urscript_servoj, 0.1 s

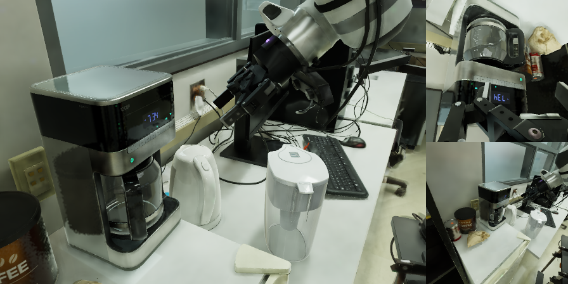R joints -38 -12 34 -139 77 152 -92, 587 -2 445, 65 34 -68, -46 89 0, 88. Camera 407 512 654, 31 -84 -44, -94 -35 0
servoj([-0.6663, -0.2158, 0.5978, -2.4242, 1.3466, 2.6567, -1.6064])
rq_move(0)

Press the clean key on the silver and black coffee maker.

servoj([-0.6664, -0.2116, 0.5991, -2.4229, 1.3494, 2.6589, -1.6098])
